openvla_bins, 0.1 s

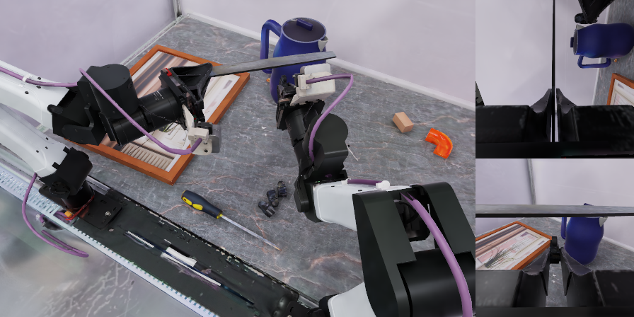R 93 -139 714, -19 -89 41, 98 -16 11, 16. L -52 -153 649, 83 -44 33, 1 61 79, 5. Camera 716, 0 -62 -78

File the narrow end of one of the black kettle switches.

128 128 128 128 128 128 0 128 127 128 128 129 128 0
